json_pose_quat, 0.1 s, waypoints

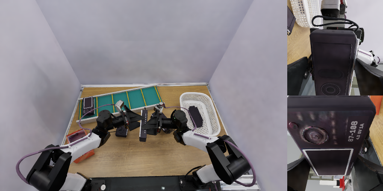R 233 -21 232, 10 99 3, 10 2 -99, 76. L 281 -5 233, 35 -94 -6, -8 -9 99, 86. Camera -66 -8 887, 62 -3 -78, -5 -100 -1
{"right": {"position": [0.233, -0.021, 0.232], "rotation": [0.714, -0.697, 0.000, -0.069], "gripper": 0.076}, "left": {"position": [0.281, -0.005, 0.233], "rotation": [0.669, 0.721, 0.092, 0.156], "gripper": 0.086}}

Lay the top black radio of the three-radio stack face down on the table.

{"right": {"position": [0.236, -0.024, 0.234], "rotation": [0.715, -0.695, 0.000, -0.079], "gripper": 0.061}, "left": {"position": [0.275, -0.004, 0.238], "rotation": [0.694, 0.698, 0.091, 0.153]}}
